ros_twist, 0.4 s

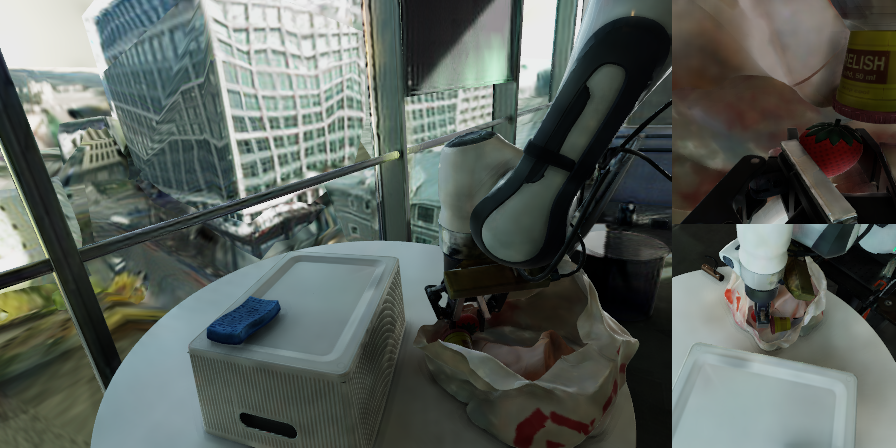R 521 -17 82, 8 -12 -99, 57 82 -5, 42. Camera 175 449 498, 80 -50 -34, -56 -82 -11

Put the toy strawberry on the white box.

twist: {linear: {x: -0.037, y: 0.021, z: 0.172}, angular: {x: -0.06, y: -0.34, z: 0.03}}
gripper: {position: 0.002}
